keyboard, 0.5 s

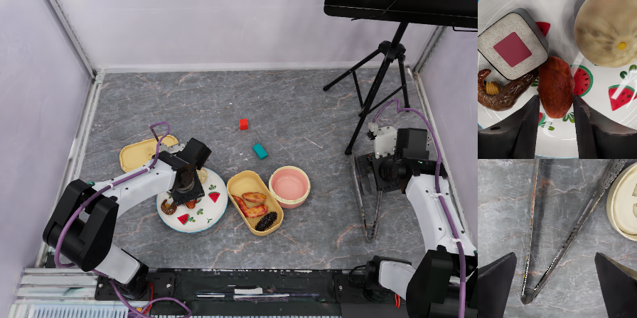R 343 871 418, -5 87 50, 98 -7 21, 84. L -170 938 408, -13 94 30, 93 1 36, 33. Camera 969, -3 87 49, 100 3 0

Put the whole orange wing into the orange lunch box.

L> d22 r48 w6 k2 e15 j2 x33
